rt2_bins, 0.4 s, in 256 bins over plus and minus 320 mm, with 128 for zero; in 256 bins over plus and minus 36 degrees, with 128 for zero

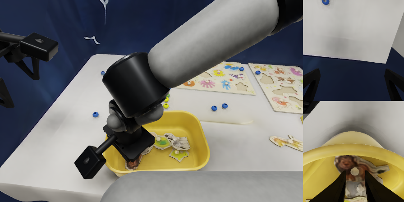R 232 112 26, -1 0 -100, 71 70 -1, 26. L 304 341 179, -4 0 -100, -100 -1 4, 90. Base. Camera 61 61 390, 70 0 -72, 0 -100 0

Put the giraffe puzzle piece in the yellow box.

0 129 128 128 129 126 127 171 128 128 128 128 128 128 1 128 128 128
